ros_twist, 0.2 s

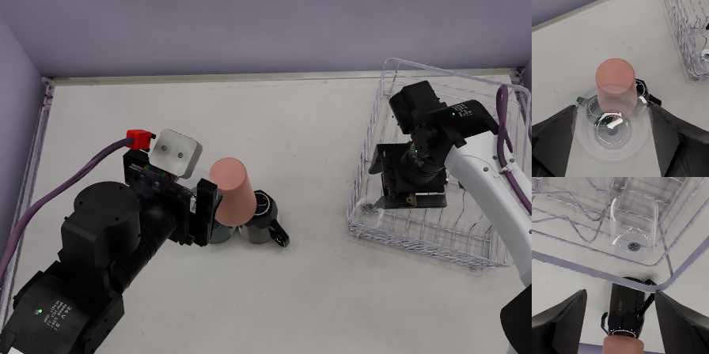R 384 -154 166, 12 1 -99, -99 -1 -12, 62. L 309 146 349, 83 -43 -36, -46 -89 0, 64. Camera 34 55 929, 44 -1 -90, -3 -100 -1

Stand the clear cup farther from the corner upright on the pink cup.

right_twist: {linear: {x: 0.002, y: -0.003, z: -0.002}, angular: {x: 0.01, y: 0.01, z: -0.01}}
right_gripper: {position: 0.061}
left_twist: {linear: {x: 0.000, y: 0.000, z: 0.000}, angular: {x: 0.00, y: 0.00, z: 0.00}}
left_gripper: {position: 0.023}
